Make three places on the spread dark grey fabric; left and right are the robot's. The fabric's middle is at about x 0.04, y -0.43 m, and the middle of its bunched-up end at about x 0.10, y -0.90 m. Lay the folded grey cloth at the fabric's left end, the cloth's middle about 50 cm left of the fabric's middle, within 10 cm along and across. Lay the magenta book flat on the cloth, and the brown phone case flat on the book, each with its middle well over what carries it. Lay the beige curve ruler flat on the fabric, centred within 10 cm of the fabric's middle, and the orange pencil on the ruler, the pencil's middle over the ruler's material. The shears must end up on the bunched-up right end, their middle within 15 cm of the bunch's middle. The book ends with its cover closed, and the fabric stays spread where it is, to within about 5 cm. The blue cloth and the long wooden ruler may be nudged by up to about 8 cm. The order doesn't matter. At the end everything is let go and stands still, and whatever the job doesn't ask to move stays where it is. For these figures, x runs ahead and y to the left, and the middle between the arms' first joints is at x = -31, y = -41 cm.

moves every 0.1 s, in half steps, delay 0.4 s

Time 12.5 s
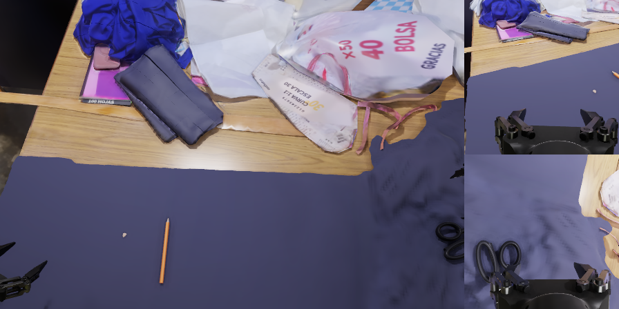C563 R618715336488594533485466593088e623625221 L391725304537560571589498455090e381689165

R378538575545506505500
R381558569543506503500
R382572565541508502500
R388584560537508502500
R389592558533504501500
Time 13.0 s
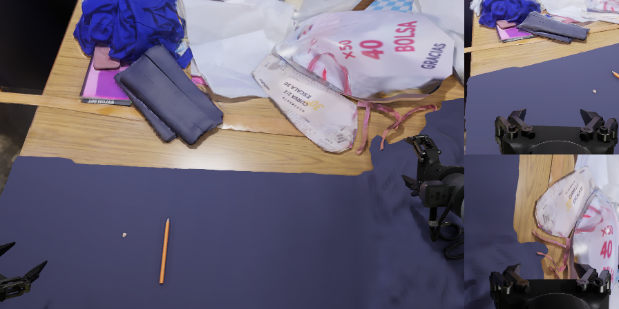C563 R595714357494572569493431572088e627632221 L391725304537560571589498455090e381689165

R422600544516500500500e453544641
R453600534e452528607
R483556521
R491522507
R496504501
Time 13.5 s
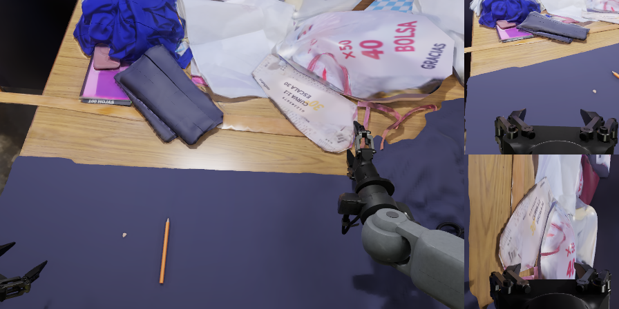C563 R571725375500540592499408540088e624643248 L391725304537560571589498455090e381689165

hold
hold
hold
hold
hold
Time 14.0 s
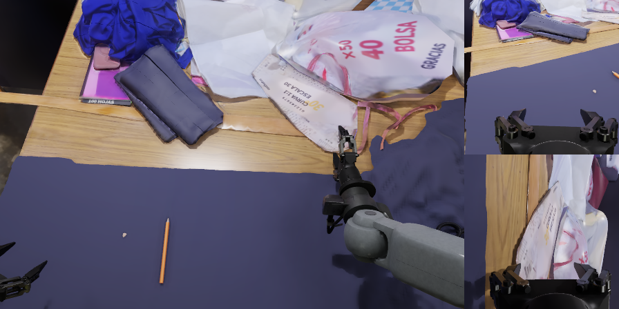C563 R568734379499541591498409541088e619646260 L391725304537560571589498455090e381689165

hold
R496502503500502502500
R494506503
R492510503500502500500
R496508501e475480524
R494508501e470472527
R494504503501500496500
R492506503
R496508501
R498510500e473478520
